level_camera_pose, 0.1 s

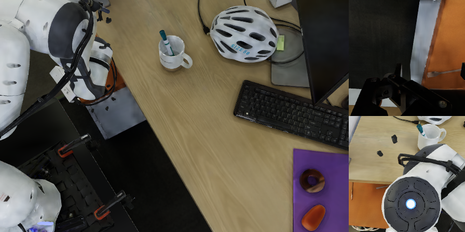R -278 1204 611, 15 98 12, -58 -1 82, 88. Camera 1167, 0 93 37, 100 0 0
R430801403515598512442499582088

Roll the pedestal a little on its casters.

R427814411515596522439491578088
